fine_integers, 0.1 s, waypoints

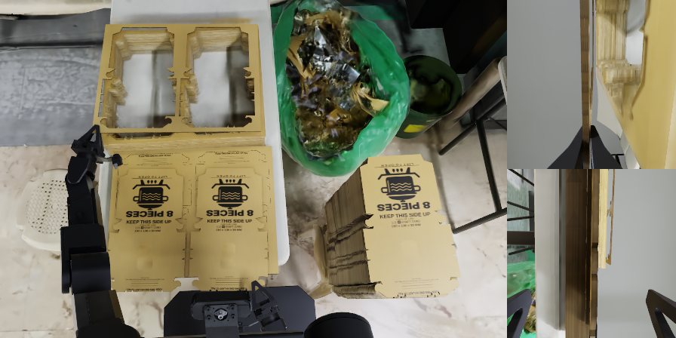R 162 -58 27, 93 37 0, 0 0 100, 99. L 635 400 129, 98 -21 -3, -3 1 -100, 4. Camera 80 -48 1324, 32 -2 -95, -4 -100 0
16209,-5826,2656,10009,14836,14844,9917,63481,39955,12921,-11138,13937,-13439,430

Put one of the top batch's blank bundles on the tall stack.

16049,-5854,2667,10125,14820,14896,9899,63518,39918,12983,-11191,14003,-13396,0
